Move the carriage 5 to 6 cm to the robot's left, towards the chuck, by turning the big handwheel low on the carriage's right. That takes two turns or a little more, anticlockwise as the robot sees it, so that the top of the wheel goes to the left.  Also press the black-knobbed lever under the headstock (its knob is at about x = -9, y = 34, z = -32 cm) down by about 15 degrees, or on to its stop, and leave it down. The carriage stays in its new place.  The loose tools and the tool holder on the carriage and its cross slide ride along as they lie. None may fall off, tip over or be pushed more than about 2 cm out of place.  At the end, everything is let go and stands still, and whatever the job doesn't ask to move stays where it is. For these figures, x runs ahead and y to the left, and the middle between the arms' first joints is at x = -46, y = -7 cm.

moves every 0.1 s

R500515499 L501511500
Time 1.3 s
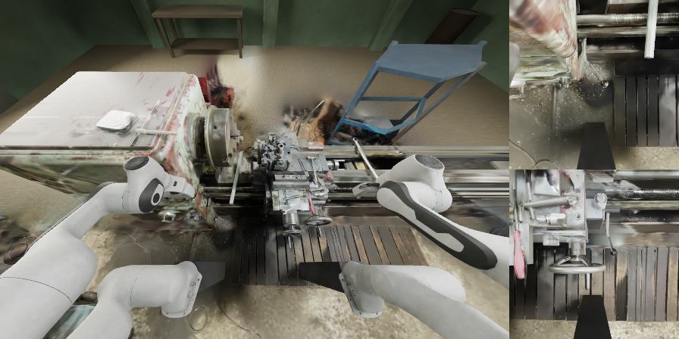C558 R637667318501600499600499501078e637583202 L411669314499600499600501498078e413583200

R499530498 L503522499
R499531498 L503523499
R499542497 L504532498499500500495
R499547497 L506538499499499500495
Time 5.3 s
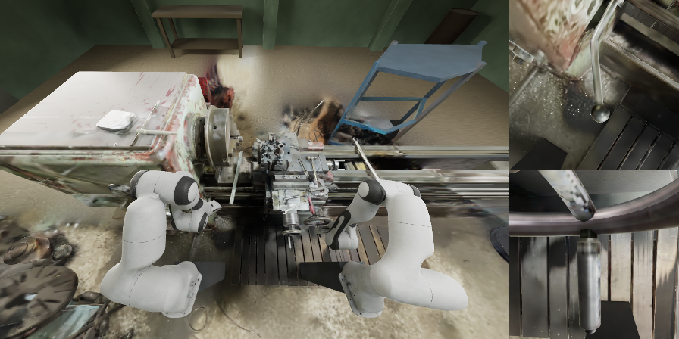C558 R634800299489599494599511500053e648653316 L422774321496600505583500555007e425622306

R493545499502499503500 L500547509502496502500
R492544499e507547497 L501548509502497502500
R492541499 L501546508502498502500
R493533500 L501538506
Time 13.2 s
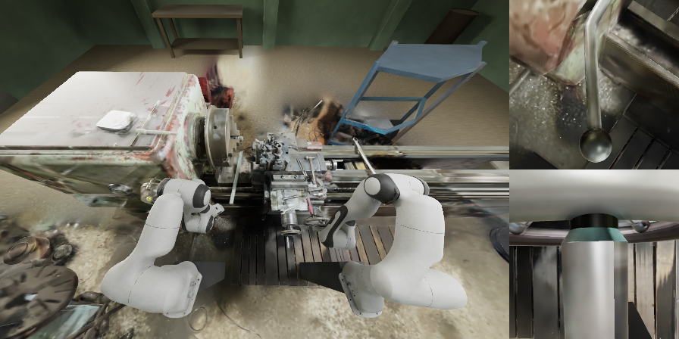C558 R623779299492600498600508498009e639634314 L422801325494600507582501557007e428650313

R422511498497497506500e441509500
R423509498497497506500e442507500
R422518498497497505500
R432528498497498504500
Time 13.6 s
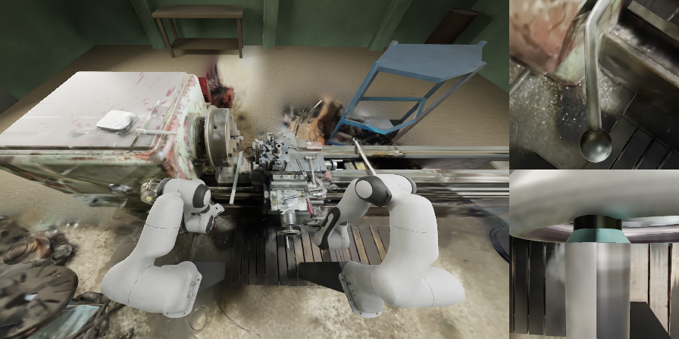C558 R610781299489599497599511501009e630635314 L422801325494600507582501557007e428650313

R445536498498500503500
R452542498498501503500
R458549497498501502500
R467555497
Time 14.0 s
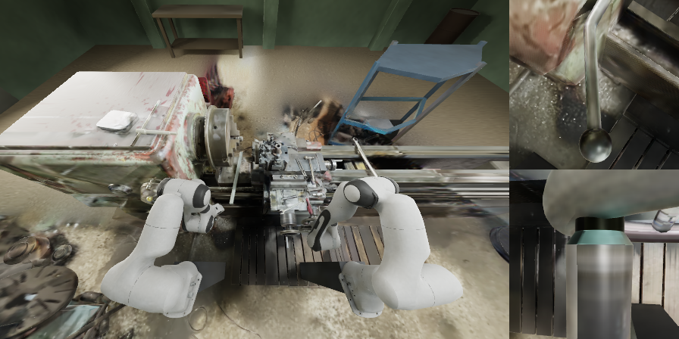C558 R600788299487599496599513502009e622643314 L422801326494600507582501557007e428650313

R474560497
R481561497
R492563497
R500566497
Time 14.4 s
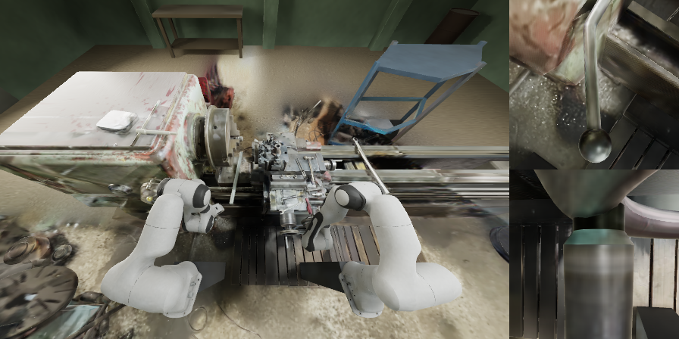C558 R595801299486599496599514501010e619656315 L422801326494600507582501557007e428650313

R506562496
R517559496
R526554496
R528547496
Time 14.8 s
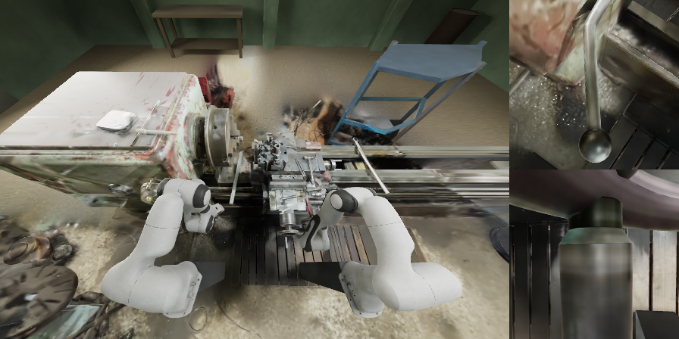C558 R598814299487599496599513500010e620668315 L422801326494600507582501557007e428650313

R536540496
R544539496e530537497
R548539496e533537496
R559535496
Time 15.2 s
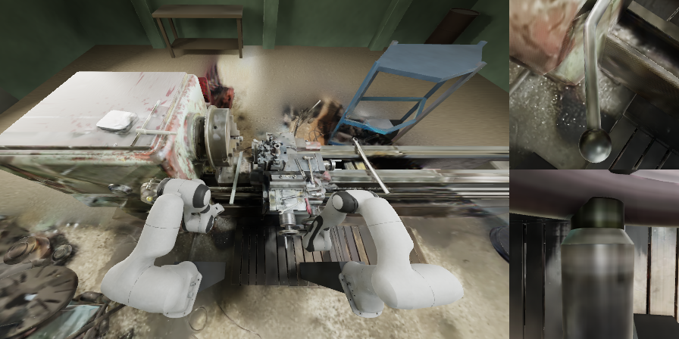C558 R603820299485599496599515501010e626674315 L422801326494600507582501557007e428650313

R565529496e543526497
R568528496e544525496
R572516496
R573507496e548504498
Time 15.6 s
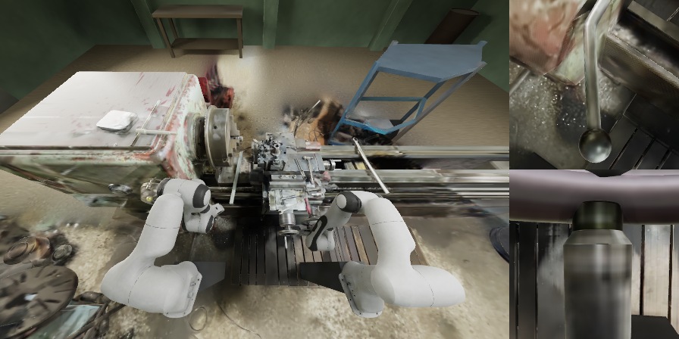C558 R611823299485599496599515501009e634677315 L422801326494600507582501557007e428650313

R570508496e544505498
R564502496e539499498
R564488496
R564470496499502498500
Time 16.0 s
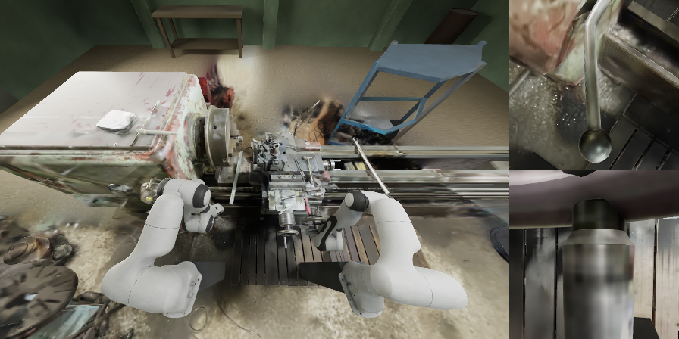C558 R624822300484599497599516502010e645676314 L422801326494600507582501557007e428650313

R557451496498501498500
R553435496498501497500
R543445496498500497500
R532438496498500497500
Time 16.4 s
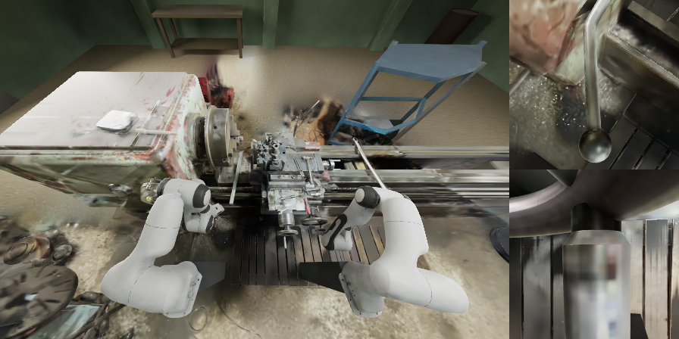C558 R632814300484599498599516500009e654669315 L422801326494600507582501557007e428650313

R527424496498499497500e507420500
R526426496498499497500e506422501
R522435496498500497500
R511423496498500497500e497419498
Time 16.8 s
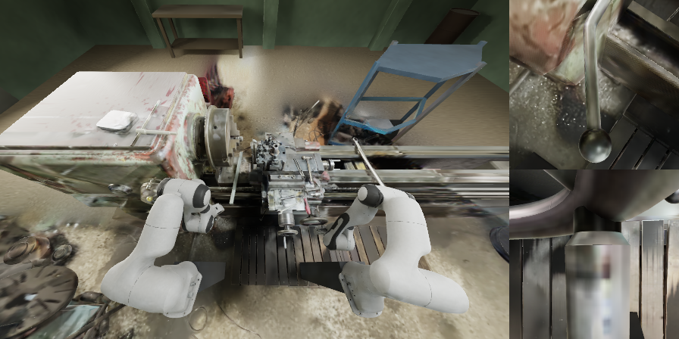C558 R634810300485599497599515500009e655663315 L422801326494600507582501557007e428650313

R511425496498500497500e497421499
R501413496498500498500
R482417496
R467423496
